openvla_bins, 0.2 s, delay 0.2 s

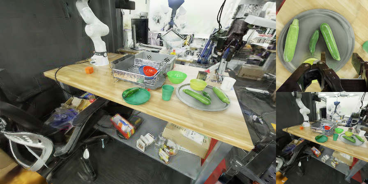R 436 -169 584, -14 87 48, -98 -4 -20, 51. Camera 443, 2 -84 -54

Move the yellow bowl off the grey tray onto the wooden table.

136 129 147 128 126 131 135
